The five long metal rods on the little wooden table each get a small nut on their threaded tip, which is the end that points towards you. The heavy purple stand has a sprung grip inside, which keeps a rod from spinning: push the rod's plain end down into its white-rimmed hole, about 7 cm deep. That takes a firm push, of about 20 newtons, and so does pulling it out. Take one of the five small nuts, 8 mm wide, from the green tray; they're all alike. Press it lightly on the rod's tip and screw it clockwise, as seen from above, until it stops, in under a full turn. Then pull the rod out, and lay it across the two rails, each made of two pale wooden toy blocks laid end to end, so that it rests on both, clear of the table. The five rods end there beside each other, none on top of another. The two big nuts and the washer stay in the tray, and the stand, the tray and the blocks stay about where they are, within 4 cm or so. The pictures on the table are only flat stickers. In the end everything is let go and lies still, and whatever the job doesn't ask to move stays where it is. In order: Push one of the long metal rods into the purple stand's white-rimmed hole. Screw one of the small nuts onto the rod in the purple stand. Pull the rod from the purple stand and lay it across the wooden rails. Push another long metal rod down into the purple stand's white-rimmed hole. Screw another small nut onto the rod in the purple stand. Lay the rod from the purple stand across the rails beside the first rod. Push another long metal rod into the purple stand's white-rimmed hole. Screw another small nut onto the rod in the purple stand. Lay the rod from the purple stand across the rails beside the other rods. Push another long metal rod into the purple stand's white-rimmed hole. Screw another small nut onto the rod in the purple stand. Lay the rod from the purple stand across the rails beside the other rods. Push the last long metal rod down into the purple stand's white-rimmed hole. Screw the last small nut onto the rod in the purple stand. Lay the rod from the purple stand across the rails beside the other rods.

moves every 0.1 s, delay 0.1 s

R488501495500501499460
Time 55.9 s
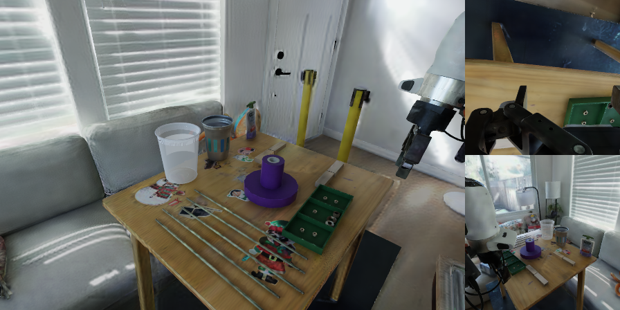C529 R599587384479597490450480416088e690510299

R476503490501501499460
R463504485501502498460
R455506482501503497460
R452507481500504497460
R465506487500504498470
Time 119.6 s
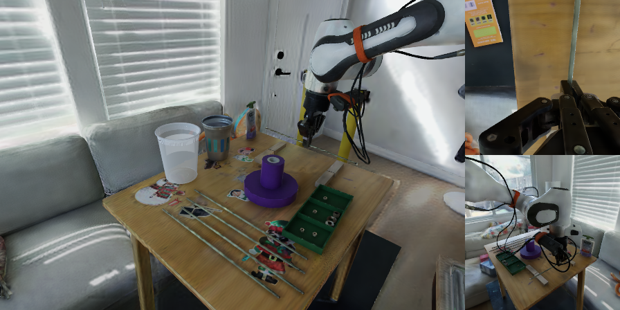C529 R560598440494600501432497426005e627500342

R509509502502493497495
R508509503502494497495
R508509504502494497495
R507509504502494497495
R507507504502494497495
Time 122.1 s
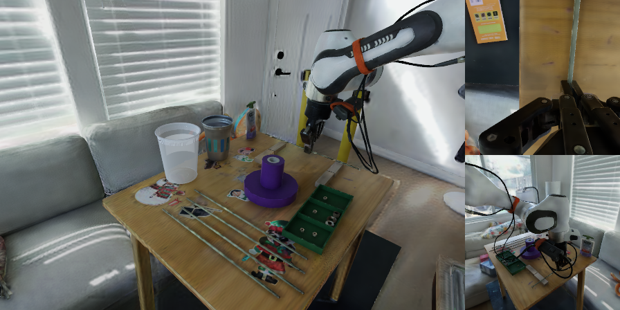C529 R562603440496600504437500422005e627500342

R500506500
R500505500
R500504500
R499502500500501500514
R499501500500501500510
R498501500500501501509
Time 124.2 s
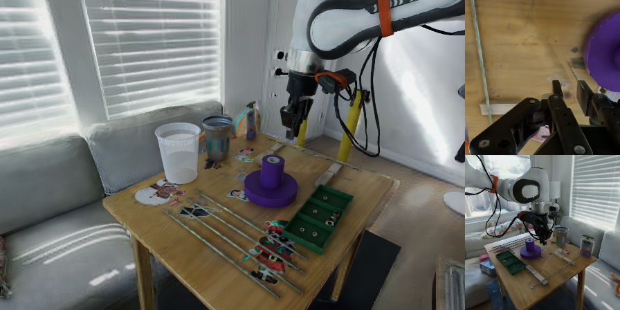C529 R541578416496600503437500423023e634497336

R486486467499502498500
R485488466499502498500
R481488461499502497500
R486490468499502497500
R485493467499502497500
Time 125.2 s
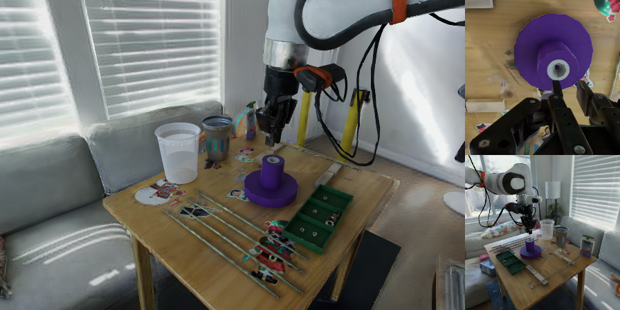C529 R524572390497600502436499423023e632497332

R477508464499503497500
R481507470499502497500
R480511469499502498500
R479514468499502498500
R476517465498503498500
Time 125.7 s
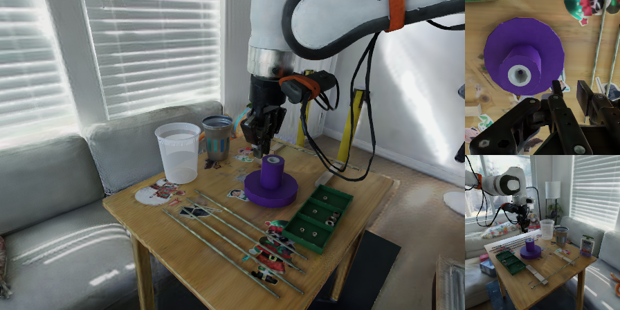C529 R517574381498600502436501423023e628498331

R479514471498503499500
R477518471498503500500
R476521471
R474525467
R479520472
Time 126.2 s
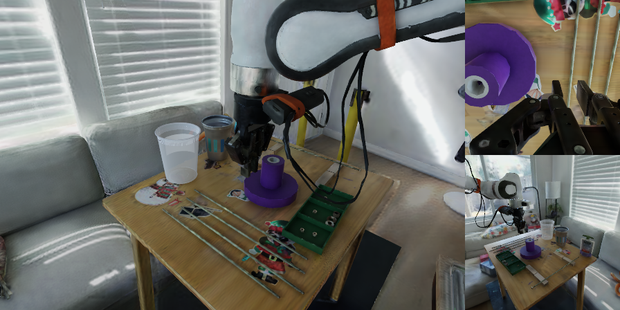C529 R510580370500600502435501424023e623499329

R479523471
R478524471
R476527468
R481522474
R481523473
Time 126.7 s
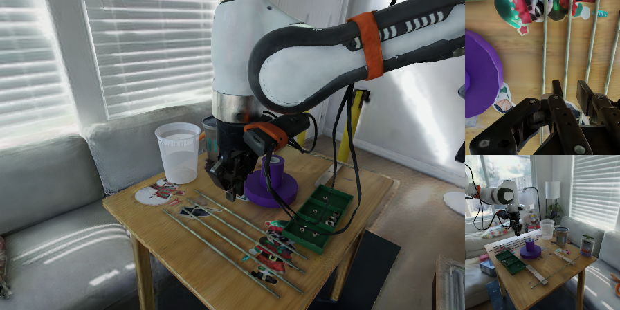C529 R503589360500600502435501424023e617501327

R481522474
R481521475498503500500
R482519476
R485515481
R487513483
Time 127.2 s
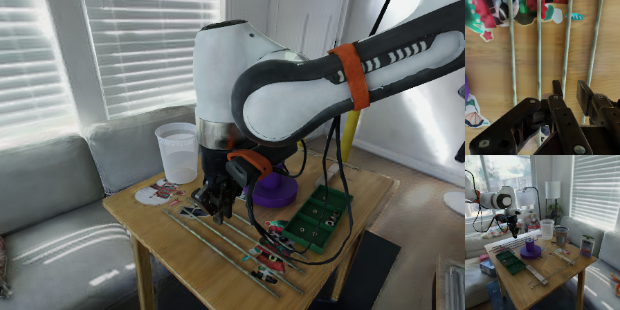C529 R497596353500600501435501424023e612503326

R490510485
R491509487
R492508487
R492507488
R493507488
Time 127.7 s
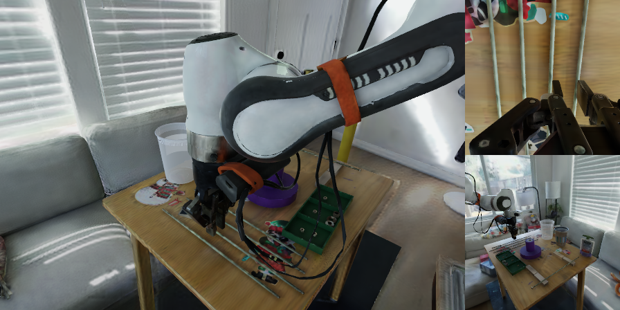C529 R494600349500600501435501424023e609505325

R493507488
R494506489
R495505491
R497503492
R497502493
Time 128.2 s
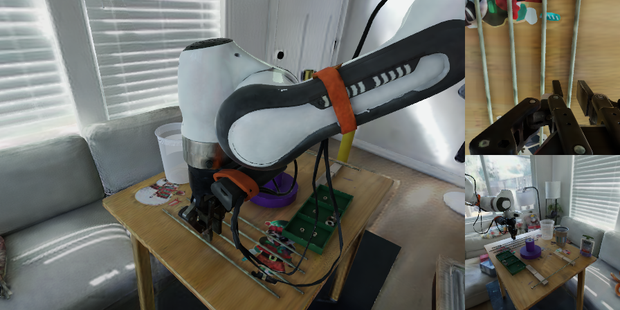C529 R493601347500600501435501424023e607506324

R498502493
R498502493
R498502495
R499502497
hold
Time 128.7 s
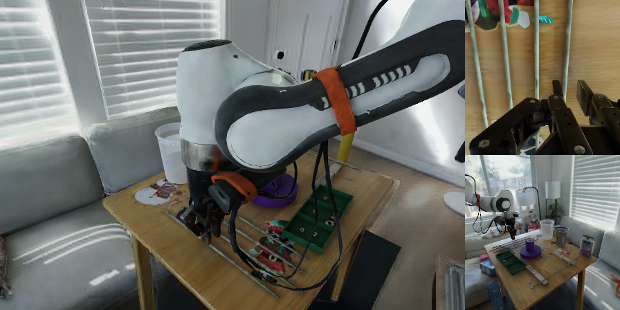C529 R492602346500600500434500425023e607506324

hold
R500499502
hold
hold
hold
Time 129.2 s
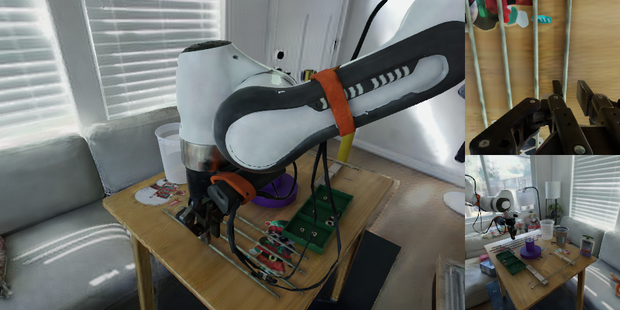C529 R492602346500600500433500426023e607506324

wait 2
R501504500
R502508500
R502511500
R502511500
R502511500
R503511500
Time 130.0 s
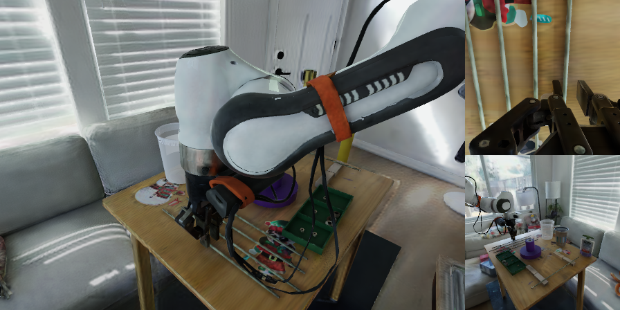C529 R491604346500600500433501426023e605507324

R503510499
R504509499
R504506499
R505504499
R505503499
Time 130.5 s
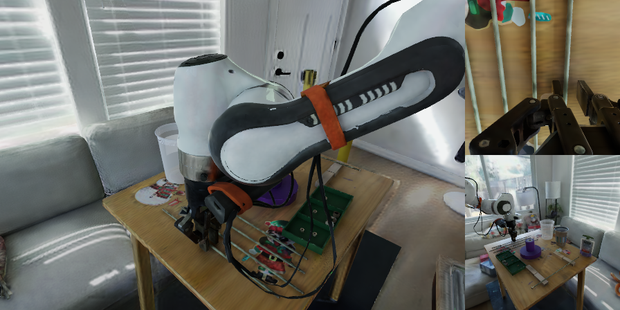C529 R491606346500600501433501426023e605507323

R505503499
R505503499
R505502499
R504500499
R504500499
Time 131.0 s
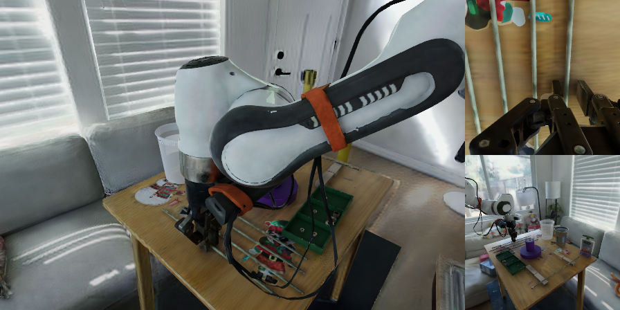C529 R491607346500600501433500426023e605507323

R504500499
R504500499
R503500499
R502500499
hold
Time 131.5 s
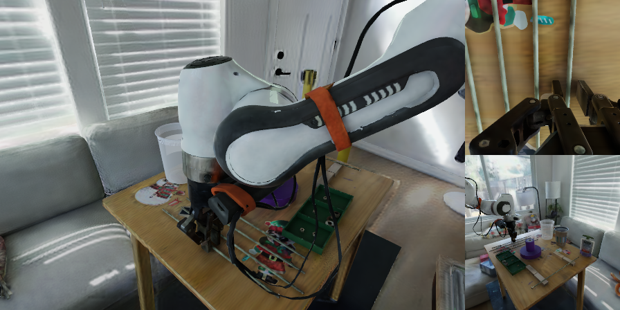C529 R492607346500600500433500426023e606507324

hold
hold
hold
R500500500500499499477
R500501500500499499477
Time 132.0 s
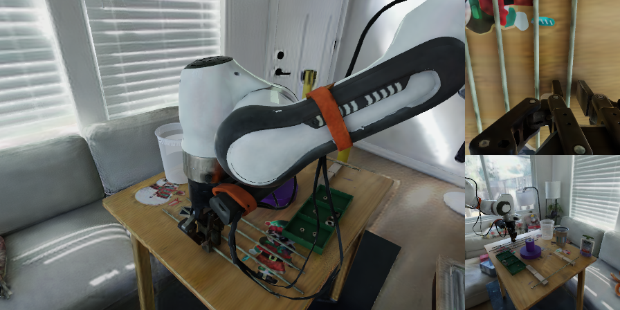C529 R492607346500600500433500425021e606507324

R500501500500500499481
R500501501500500499491
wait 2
R500488502
R500475502
R505460508493505499496
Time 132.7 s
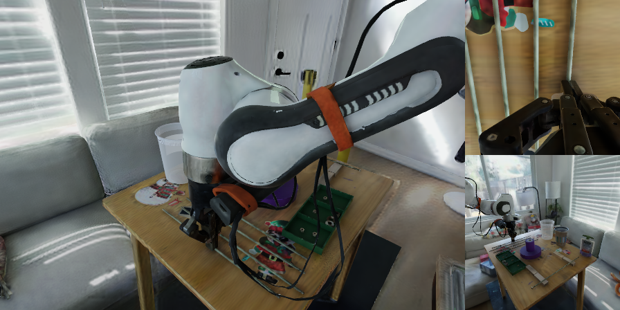C529 R493606345501600500434500425005e607506324

R507446514487510500496
R510439520482514501496
R512438524479516501496
R513441523478516501496
R512444522478516500496
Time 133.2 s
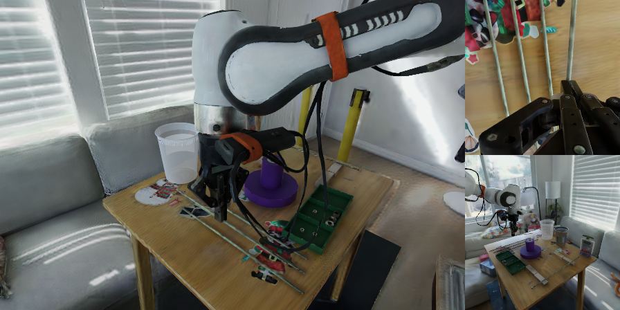C529 R498588351500598478423486438005e611504329

R511447521478516500496
R509448521479516500496
R509450522479517500496
R509450522479517499496
R510452522478518498496
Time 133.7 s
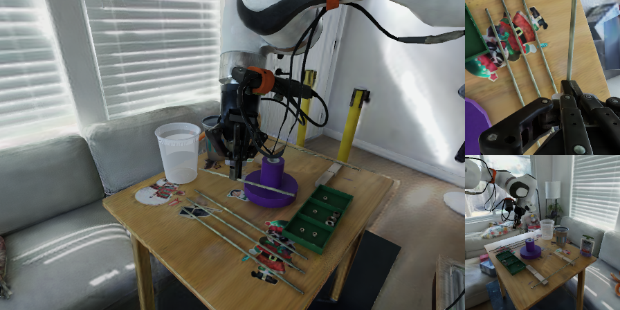C529 R504572358494588453414472458005e614504335

R510453523478519498496
R509456523479519497496
R509458524479519496496
R509460523478519496496
R508462524478519496496
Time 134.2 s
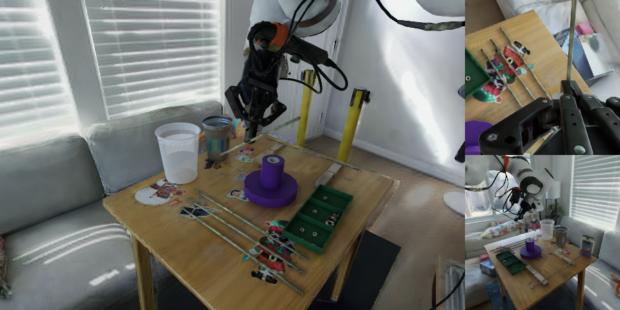C529 R510556365483571432408464486005e616503340

R509465525478519496496
R509466525478518495496
R510470524477518495496
R511473523476518495496
R512478523476518495496
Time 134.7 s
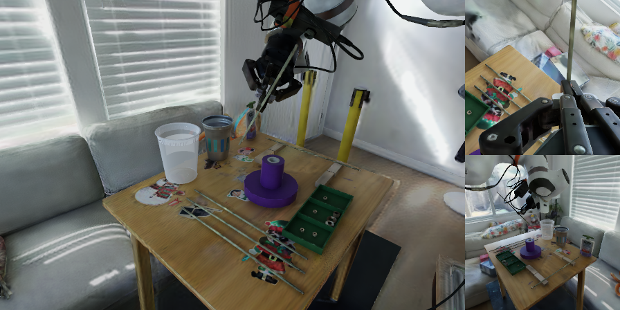C529 R515542375466548419408466518005e620503345

R513480523476518495496
R514484522475518495496
R515486520475518495496
R516489519474519495496
R518492519474519496496
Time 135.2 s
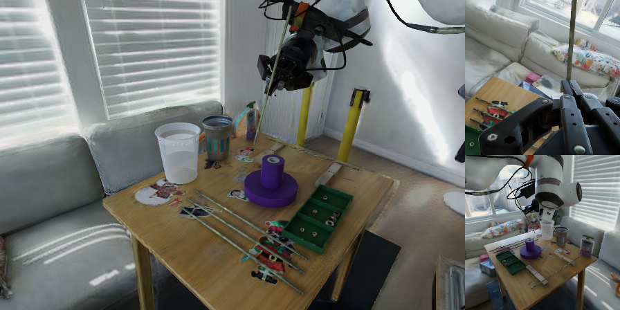C529 R519538383452527417413475542005e623503348

R518493518475518496496
R516495517477517496496
R512495513481514496496
R509495511483512496496
R506495510486511496496
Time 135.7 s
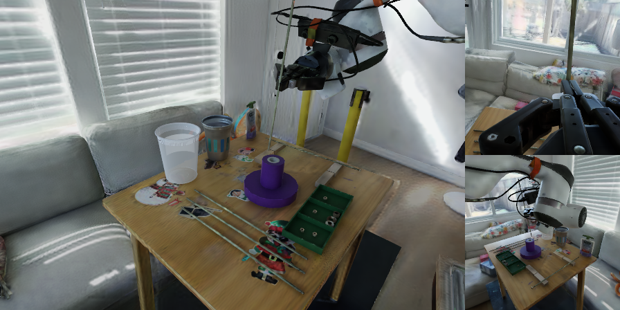C529 R525537390438507422422490561005e628501347

R504495509488509496496
R502499507492507496496
R501502506494505496496
R499504505496504496496
R499505505497504496496
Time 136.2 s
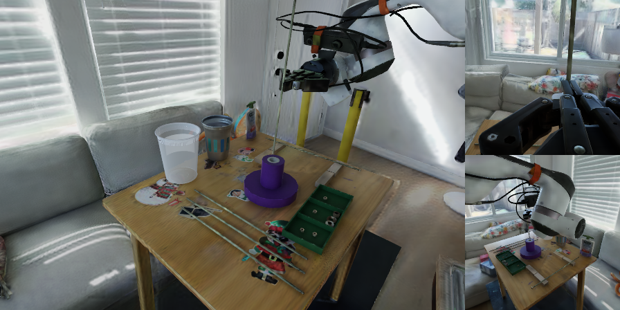C529 R527538391434500425425496566005e630501346

R498503505497504497496
R498501505498503497496
R498499505498503497496
R498498506498503497496
R498498506498503497496
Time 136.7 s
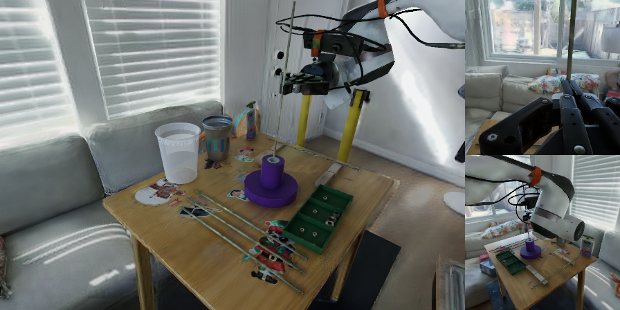C529 R527539391433500425425498567005e630501346

R498498506498503497496
R498498505498503497496
R499498503
R499498500
R499499498
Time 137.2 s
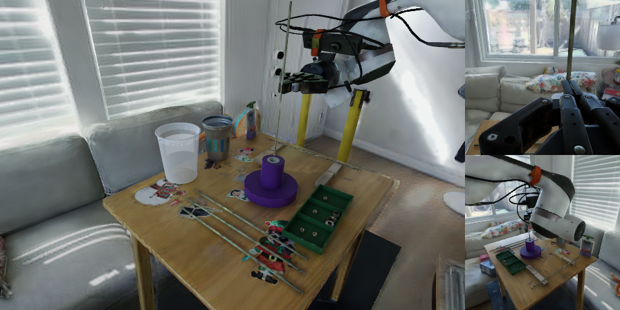C529 R527539393431500427427500569005e630500346

R499500498
hold
hold
hold
hold
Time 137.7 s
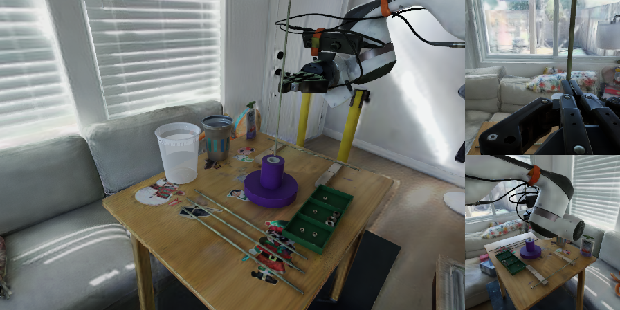C529 R527539392431500427427501569005e631500346

hold
R500504500501499501496
R499508500
R499512500
R499514500
R499515501
R499515501503499502496
R499516502503499502496
R499516502503499502496
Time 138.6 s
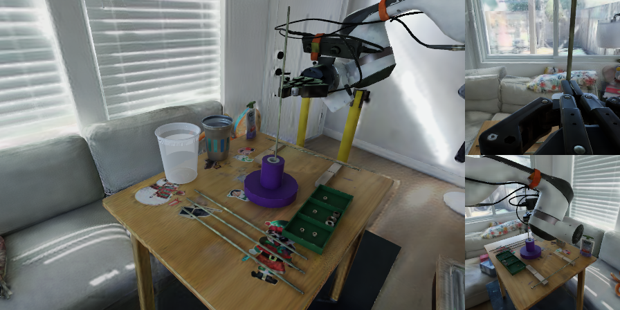C529 R527542392431500428428502569005e630500346

R499515502503499502496
R499512502503499502496
R499510502
R500508502
R500508502
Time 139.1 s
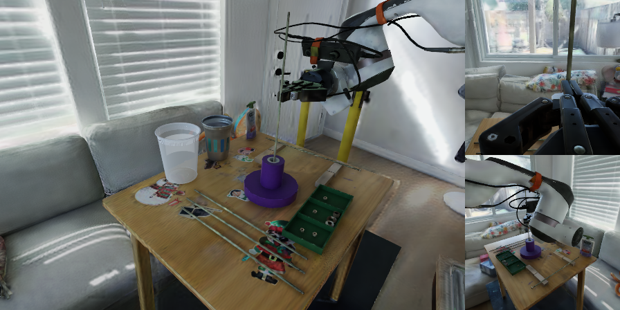C529 R527544392431500428428501569004e630501347

R500507501
R500505501
R501502501
hold
hold
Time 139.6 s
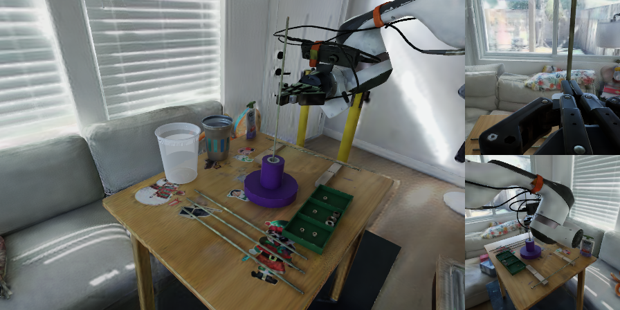C529 R526546392431500428428499569004e629501347

hold
R501506501
R501513500
R500519500
R500523500
R500525500
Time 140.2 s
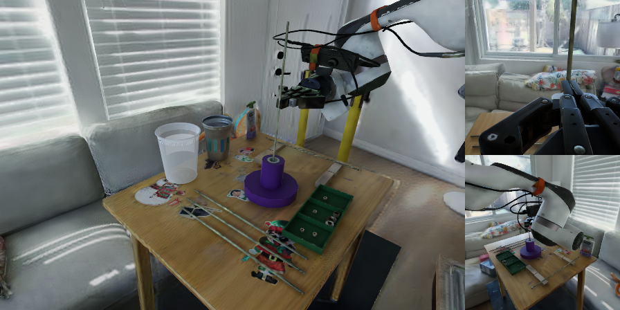C529 R526548392432499427427499568004e628502348

R500528500
R499532501
R498535501500501497496
R497539501500501496496
R496542501500502496496
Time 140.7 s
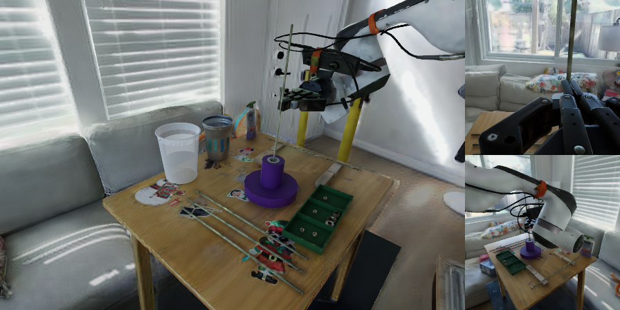C529 R527549392432498426426497568004e627502349

R496544500501501496496
R496546500501501496496
R497548499501501495496
R497550499501502495496
R497551499502502495496
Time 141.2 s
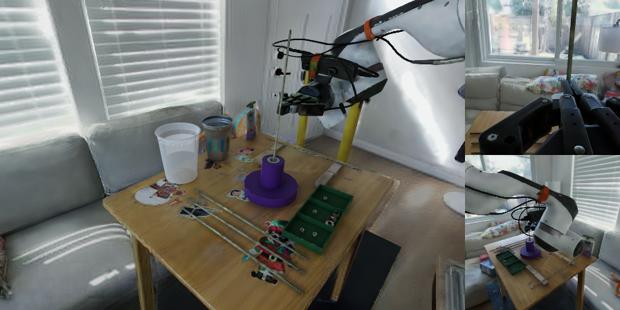C529 R527552393433496426426497567005e625503350

R500500500500500500496
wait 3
R498510499501501497496
R496520498502502494496
R496524498502502494496
R496527498502502494496
R496531498502502494496
R496535498502502494496
R496539498502502494496
R496543498502502494496
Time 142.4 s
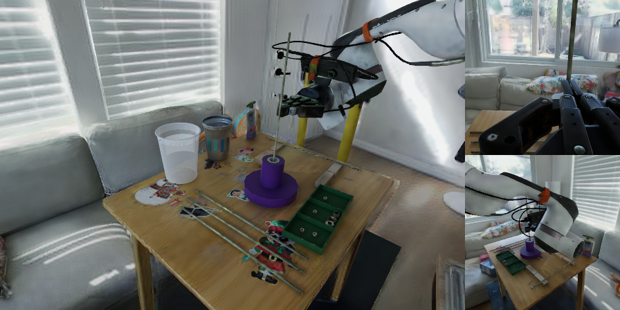C529 R527552393433496426426497567005e625504351

R496546498502502494496
R496549498502502495496
R497551498502502495496
R498551498502502495496
R498550498502502495496
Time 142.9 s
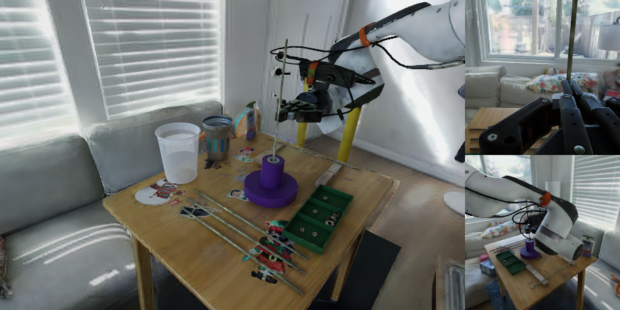C529 R527557392432496426426498568005e624504351

R500500500500500500495
hold
hold
hold
R500500500500500500520
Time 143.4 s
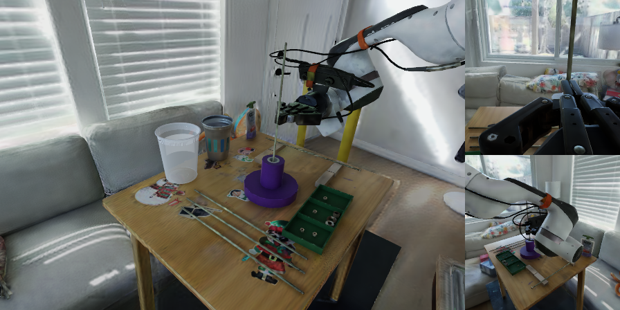C529 R527557393432496426426498568005e623505352

R500500500500500500520
R500500500500500500518
R500500499500500500508
R497500497501500498500
R495500494502501495500
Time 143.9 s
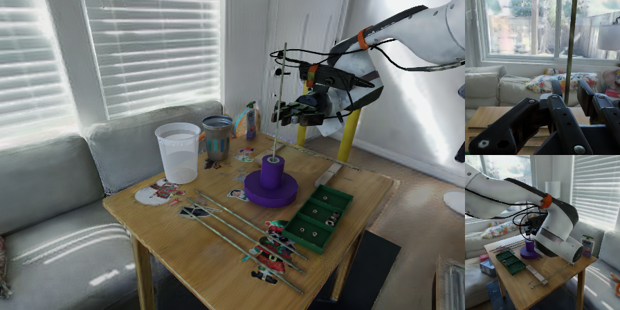C529 R527557393432495426426498568025e623505352

R495500494502502494500
R496499494502502495500
R498497494500501496500
R499497495499501496500
R500498495499501496500
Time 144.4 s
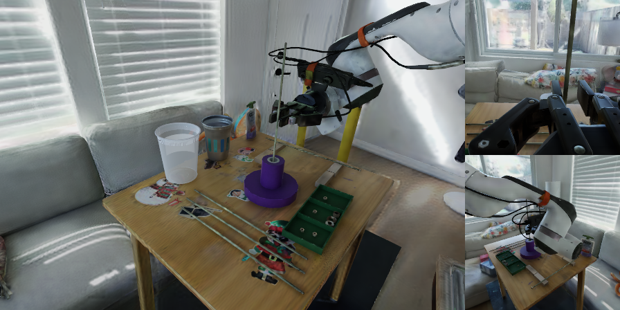C529 R525557392432499427427497568025e624504351

R500499496498501496500
R500498495499501497500
R501498496
R502499497
R502500499
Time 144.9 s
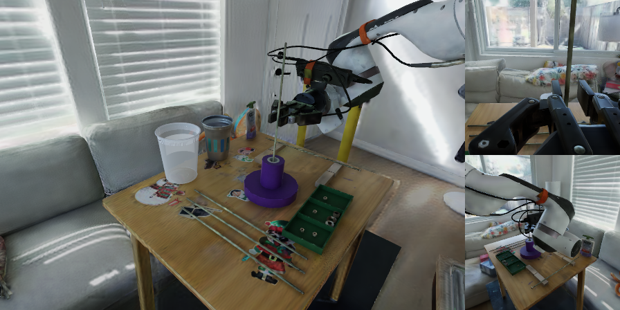C529 R525557391432501427427500568025e625503350

R502501500
hold
hold
hold
hold
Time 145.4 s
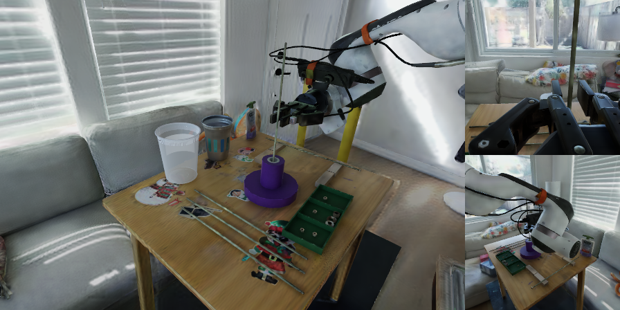C529 R525557391431501427427501569025e626503349

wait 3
R499500501500500501475
R499500501500500501475
R499500501500500501479
R499500501500500501490
R500500501500500501495
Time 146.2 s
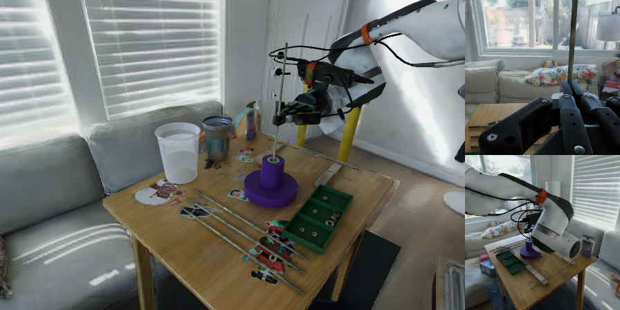C529 R525557391431501428428501569005e626503349

R500500501500500501495
R500500500500500501495
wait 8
R499507501500500499495
R499515501500500498495
R498521501500501497495
R498528501500501496495
R498532500500501495495
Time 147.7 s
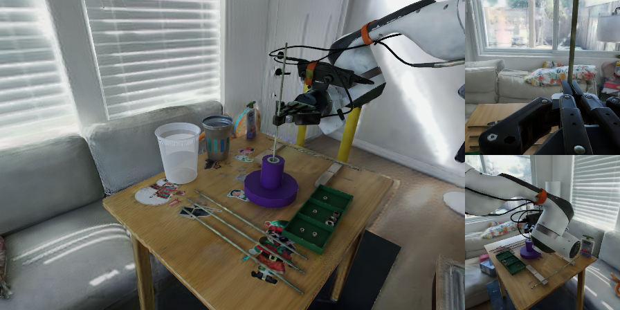C529 R525557391431500428428500569005e625503349

R498535500501501494495
R498539500501501494495
R498542500501501494495
R498546500502501494495
R498550500502500494495
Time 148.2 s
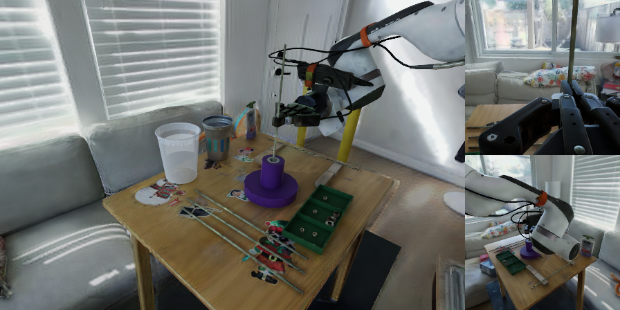C529 R525558391430499428428500570005e625503350

R498549500502500494495
R498546500502500493495
R499527500502500495495
R500509500502499497495
R500509500502499497495
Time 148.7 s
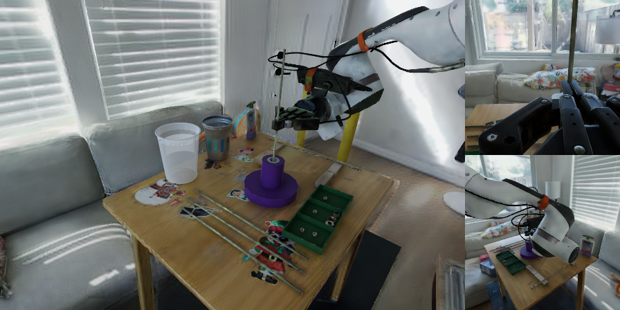C529 R525560391431498428428500569005e624504351

R500509500502499497495
R500509500502499497495
R500509500502499497495
R500509500502499497495
R500509500502499497495
R500509500502499497495
R500509501502499498495
R500509501
R500509501
R500509501
